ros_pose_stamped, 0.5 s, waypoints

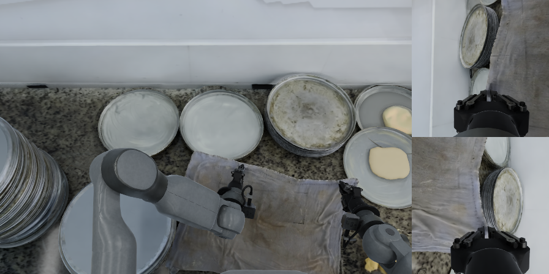R 469 -428 168, 77 0 -64, 64 -8 77, 10. L 520 -89 187, 79 -27 -55, -55 7 -83, 10. Camera 72 34 1268, 46 0 -89, 1 -100 0
right_pose: {position: {x: 0.4690, y: -0.4283, z: 0.1680}, orientation: {x: 0.664, y: 0.616, z: 0.312, w: 0.287}}
right_gripper: {position: 0.0103}
left_pose: {position: {x: 0.5202, y: -0.0891, z: 0.1867}, orientation: {x: -0.553, y: 0.685, z: -0.401, w: 0.254}}
left_gripper: {position: 0.0098}

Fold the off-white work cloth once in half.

right_pose: {position: {x: 0.4689, y: -0.4285, z: 0.1679}, orientation: {x: 0.664, y: 0.616, z: 0.312, w: 0.287}}
right_gripper: {position: 0.0045}
left_pose: {position: {x: 0.5203, y: -0.0891, z: 0.1869}, orientation: {x: -0.553, y: 0.685, z: -0.400, w: 0.254}}
left_gripper: {position: 0.0038}
